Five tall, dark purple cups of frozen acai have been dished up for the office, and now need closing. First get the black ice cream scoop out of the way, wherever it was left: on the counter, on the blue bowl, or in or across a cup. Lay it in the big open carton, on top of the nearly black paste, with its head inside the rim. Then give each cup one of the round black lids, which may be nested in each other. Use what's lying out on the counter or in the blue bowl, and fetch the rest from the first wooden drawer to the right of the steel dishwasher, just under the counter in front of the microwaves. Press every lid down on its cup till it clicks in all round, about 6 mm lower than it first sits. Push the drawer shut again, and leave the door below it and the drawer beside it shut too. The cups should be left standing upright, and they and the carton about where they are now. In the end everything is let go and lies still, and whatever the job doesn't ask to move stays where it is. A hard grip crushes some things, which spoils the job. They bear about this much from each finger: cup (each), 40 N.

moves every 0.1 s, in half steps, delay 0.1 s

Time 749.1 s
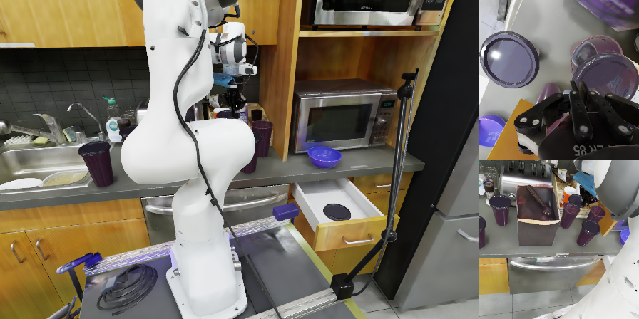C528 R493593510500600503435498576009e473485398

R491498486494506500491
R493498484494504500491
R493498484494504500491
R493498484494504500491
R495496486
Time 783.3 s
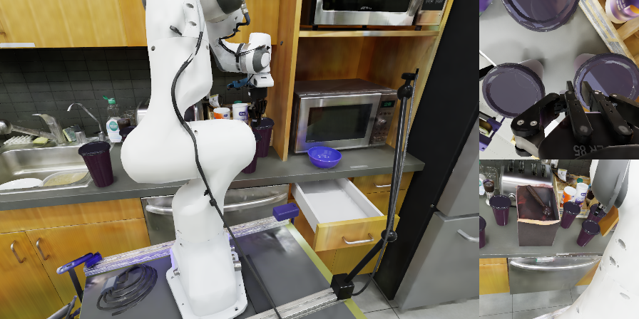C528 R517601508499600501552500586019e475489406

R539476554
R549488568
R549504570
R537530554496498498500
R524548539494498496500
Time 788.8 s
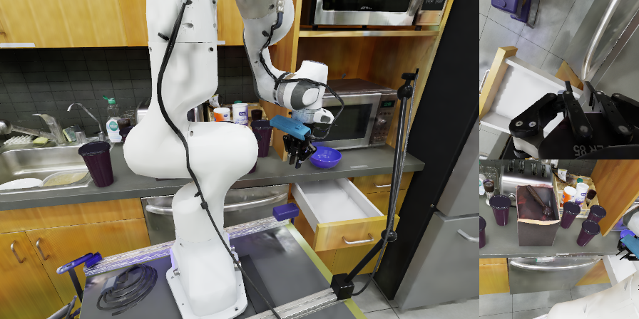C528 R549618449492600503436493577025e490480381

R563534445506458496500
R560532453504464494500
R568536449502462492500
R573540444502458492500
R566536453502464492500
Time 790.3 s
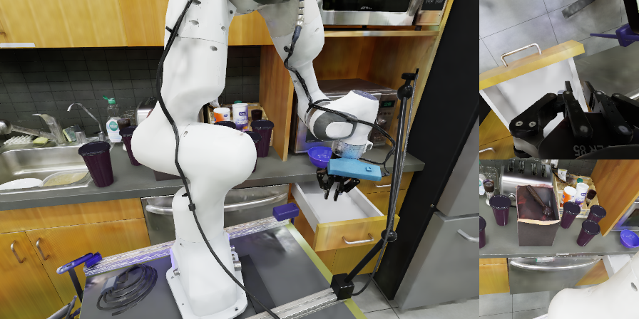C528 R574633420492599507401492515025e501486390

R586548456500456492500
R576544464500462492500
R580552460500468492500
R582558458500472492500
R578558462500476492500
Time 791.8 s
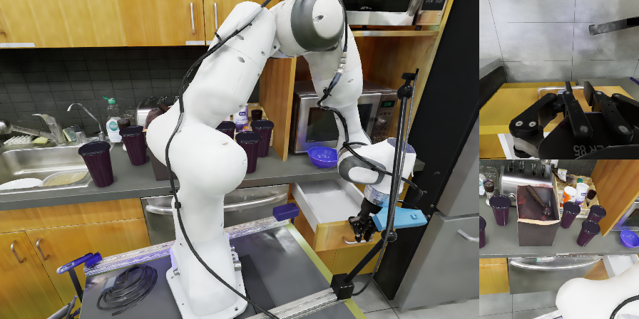C528 R598660401496600507401497485025e527506398

R534552494
R530546497
R528542497
R528540497
R526538495
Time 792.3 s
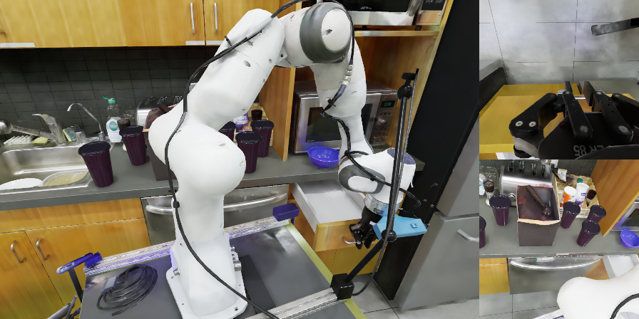C528 R599667401496600508401498485025e532511399

R526538495
R526538495
R526532495
R524528495
R524522495
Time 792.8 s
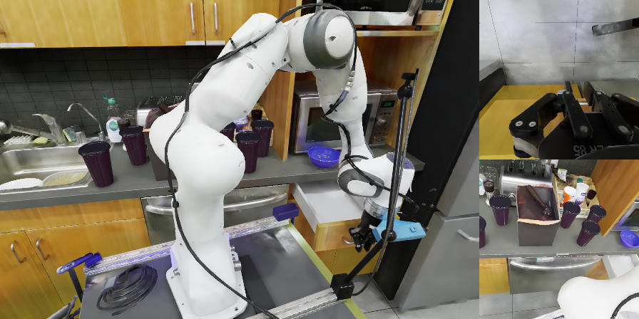C528 R599670401496600508401498485025e533513399

R524520495
R524518495
R522518495
R518518495
R512514497
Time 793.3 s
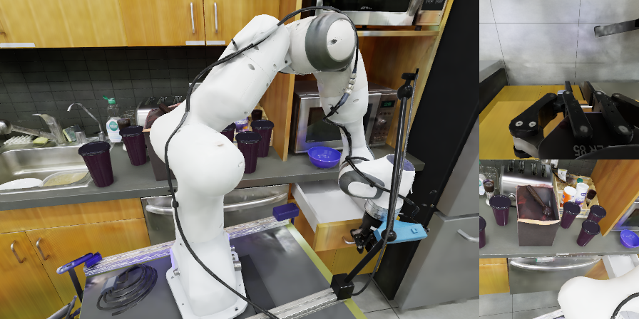C528 R601671400498600507401499484025e534515399

R508508500
R504502502
R500496502
R498494502
R498494500
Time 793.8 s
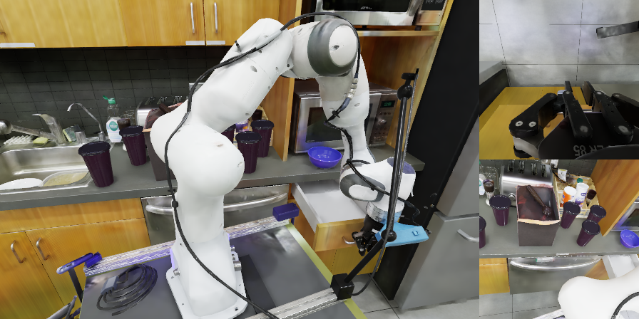C528 R603673400499600507401500484025e536517399

R496494500
R496494500
R496494500
R496494500
R496494500
R496496500
R496496500
R496496500
R496496498
R494498498
R494498498
R496500498
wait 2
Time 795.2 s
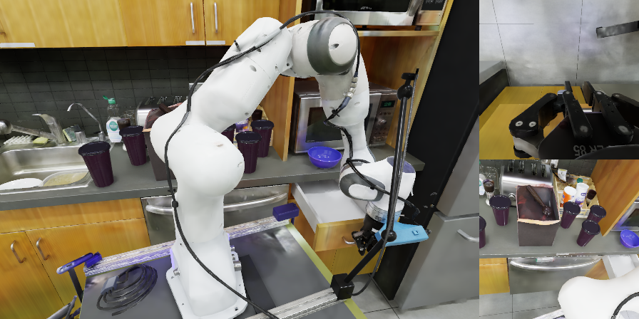C528 R602672400499600507401500484025e535516399

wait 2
R499500514
R495500528
R494500542
R494498548
R491500566
R490500583502502502500
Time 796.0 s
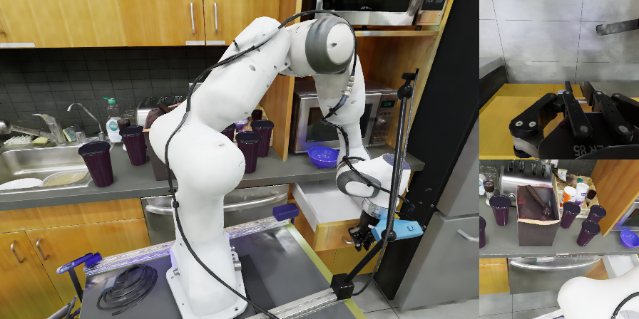C528 R601672405499600507402500483025e534516401

R490502587
R489502601506502504500
R489504611510502504500
R491504605512502503500
R491506609518502505500
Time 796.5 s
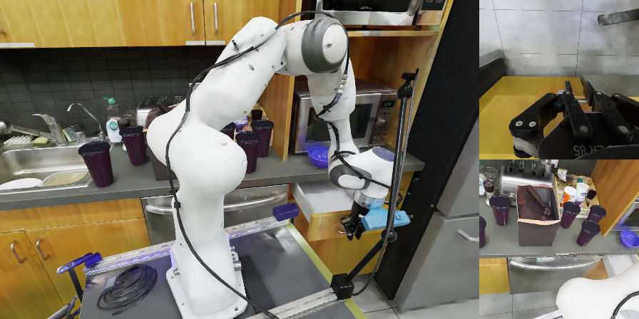C528 R598672418498599510402500482025e532516404

R491506613524504507500
R493506604526504507500
R493508608530502507500
R495508610532500506500
R497508604530500507500
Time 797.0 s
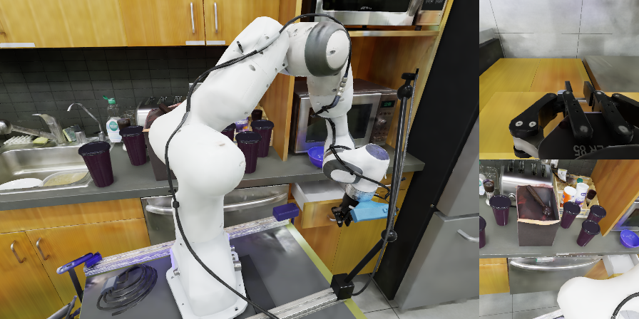C528 R595672434496597523401500483025e533517403

R499510608530500507500
R497512614532500506500
R499514610530500507500
R498514616532500508500
R498514620534500508500
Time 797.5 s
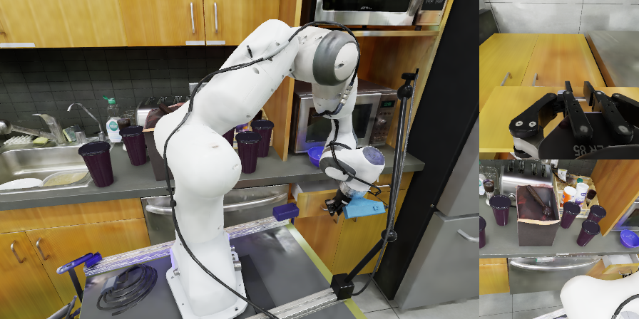C528 R592671450494592538401500483025e536519400

R499514612532500508500
R499514614530500507500
R499512610528500507500
R502512590522500505500
R504512582516500505500
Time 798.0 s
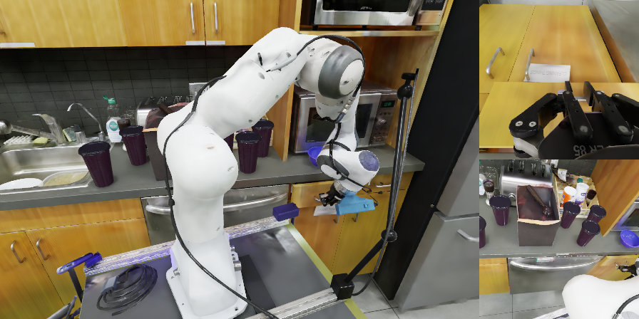C528 R589672465491585551401500483025e540523399

R506512574512500503500
R507510558508500504500
R507510558506502504500
R507510558506502504500
R505510560504502504500
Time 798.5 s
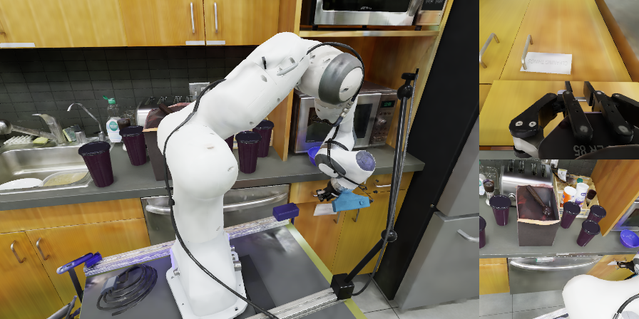C528 R588672472490583554402500482025e540526400

R507510554504502504500
R506510552
R506510550
R506510548
R506510550
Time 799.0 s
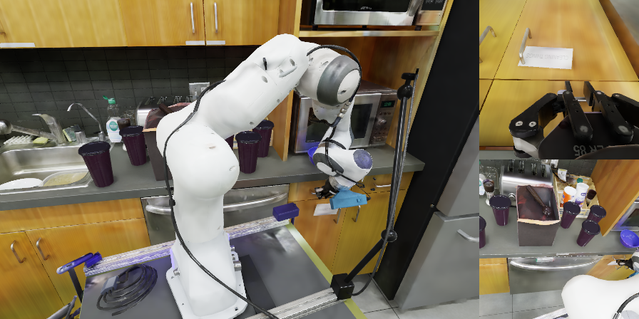C528 R588672476490583555402500482025e540527402

R507508554
R504506552
R504504552
R504502550
R504502550
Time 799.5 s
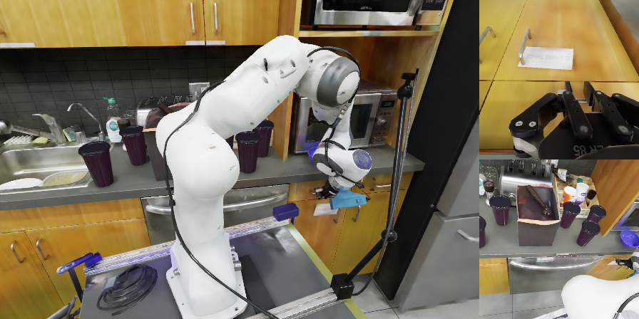C528 R588673477490583555402500483025e540527402

R504502550
R504502550
R504502550
R504502550
R507496522
R508492494
R510484465
R511474437
R508458416504500502520
R505444406504500504520
R503424406504500504538
R500408410502498504529
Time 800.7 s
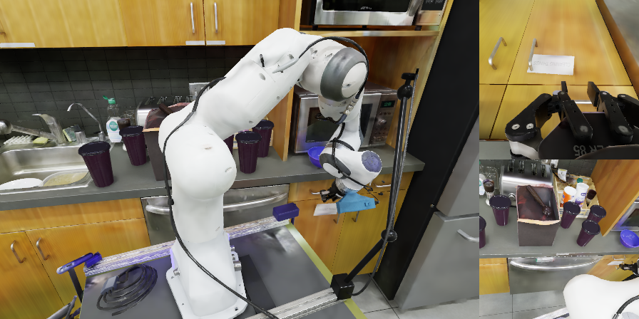C528 R592668466492583556401501484041e540522396

R498398410500498504540
R496394410500496504532
R489424432498496504524
R484456457498498504514
R481484477498498506506
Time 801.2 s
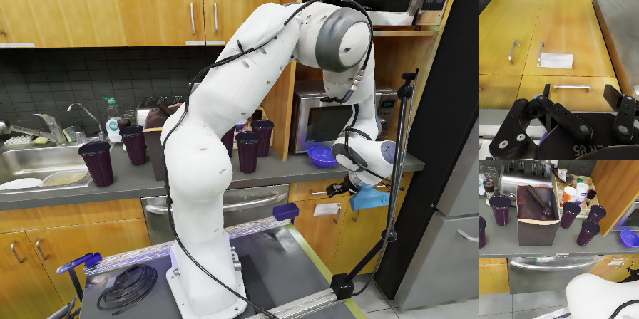C528 R595651452493582557401502484084e535508388

R481502489498498506500
R488508495498498506500
R492506496498498506500
R498504496
R500504498
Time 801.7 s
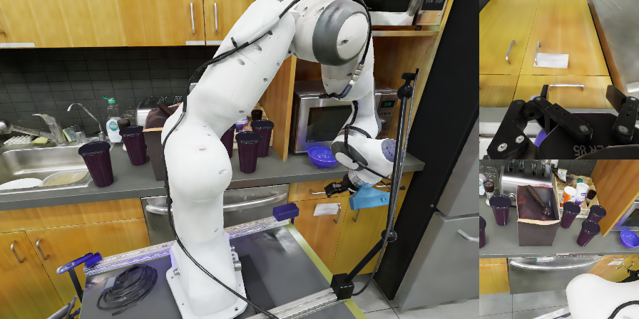C528 R592650450491582557401501483087e533505386

hold
R504502502
R504502504
R504502504
R504500504
